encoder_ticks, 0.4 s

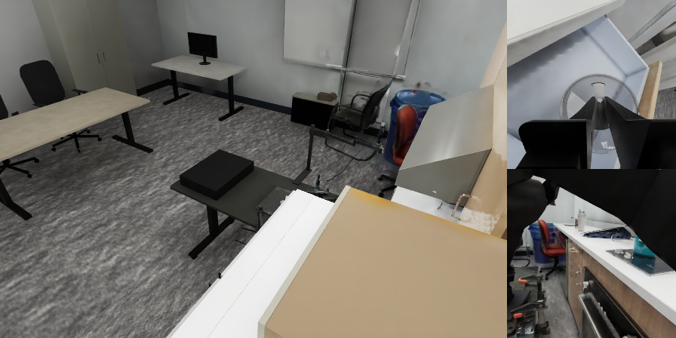R joints -41 132 111 -25 18 -22, 423 -435 184, 29 -66 -70, -52 -72 47, 9. Camera 915 -1301 1473, -64 54 -55, 64 77 0
1586,3552,3306,1759,2256,1803,9

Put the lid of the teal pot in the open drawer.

1571,3656,3328,1852,2283,1871,0
